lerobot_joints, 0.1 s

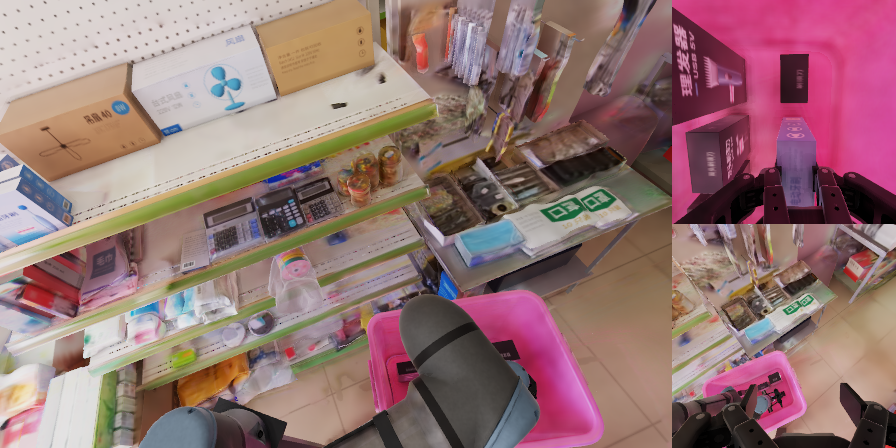R joints -71 -53 -112 -77 81 16, 375 -359 135, 50 0 -87, 1 -100 0, 88. L joints -136 -175 -84 -11 90 20, 319 -222 -738, 0 0 -100, -92 -40 0, 29. Camera 79 -16 463, 52 30 -80, 30 -94 -16
{"right_j1.pos": -71.2, "right_j2.pos": -52.6, "right_j3.pos": -112.1, "right_j4.pos": -76.5, "right_j5.pos": 80.8, "right_j6.pos": 15.7, "right_grip.pos": 100, "left_j1.pos": -135.9, "left_j2.pos": -174.9, "left_j3.pos": -84.1, "left_j4.pos": -11.4, "left_j5.pos": 89.9, "left_j6.pos": 19.8, "left_grip.pos": 33}

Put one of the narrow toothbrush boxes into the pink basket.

{"right_j1.pos": -71.2, "right_j2.pos": -52.6, "right_j3.pos": -112.1, "right_j4.pos": -76.5, "right_j5.pos": 80.8, "right_j6.pos": 15.7, "right_grip.pos": 100, "left_j1.pos": -135.9, "left_j2.pos": -179.1, "left_j3.pos": -80.4, "left_j4.pos": -10.8, "left_j5.pos": 89.9, "left_j6.pos": 19.8, "left_grip.pos": 0}
